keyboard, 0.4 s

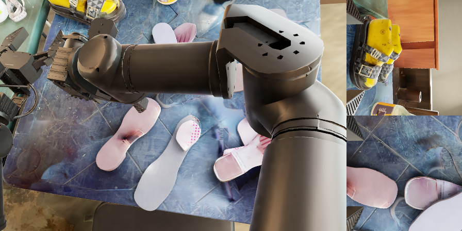R -224 627 244, 0 100 3, 96 1 -26, 108. L -422 538 446, 16 26 95, 98 1 -17, 108. Camera 703, -13 94 32, 99 14 0

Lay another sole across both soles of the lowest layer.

R> d21 w53 i7 q8 x1
